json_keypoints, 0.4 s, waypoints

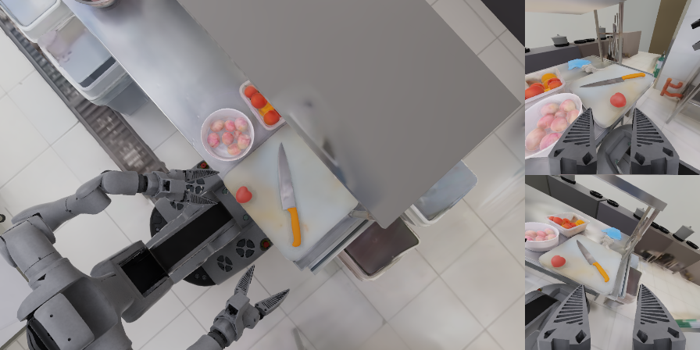R 372 -263 240, 76 2 -65, 32 -88 34, 119. L 408 74 123, 62 -54 -56, -68 -74 -5, 92. Camera 494 -45 1508, 5 4 -100, 78 -62 2
{"right": {"points": [281.0, -266.3, 317.5, 350.1, -201.9, 215.9, 394.5, -324.9, 263.4]}, "left": {"points": [333.1, 138.7, 190.7, 370.0, 32.6, 120.4, 446.1, 115.4, 125.6]}}

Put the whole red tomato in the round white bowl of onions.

{"left": {"points": [372.9, 113.5, 157.3, 394.6, 3.5, 88.7, 476.9, 71.8, 88.7]}}
